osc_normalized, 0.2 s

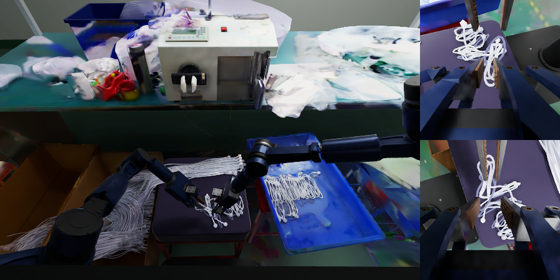R 382 -22 -123, 8 33 -94, 97 -25 -1, 35. L 401 41 -148, -16 -60 -78, -97 26 0, 16. Base. Camera 21 1 651, 69 0 -73, 0 -100 0

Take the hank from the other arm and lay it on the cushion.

[-0.014, -0.152, 0.192, 0.000, 0.000, 0.000, 0.03, 0.000, 0.000, 0.000, 0.000, 0.000, 0.000, 1.00, 0.000, 0.000, 0.001]
